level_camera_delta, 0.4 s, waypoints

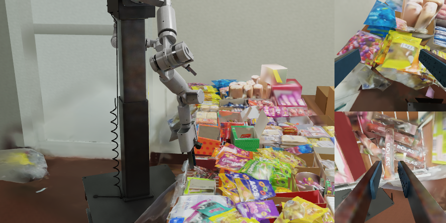R 114 833 1592, 16 98 -6, -31 -1 -95, 25. L 164 667 2612, 67 70 26, 33 3 -94, 94. Base. Camera 829, 0 34 94, 100 0 0

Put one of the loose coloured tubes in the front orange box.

R501510501500500500475 L500500500500500500500 B500500500
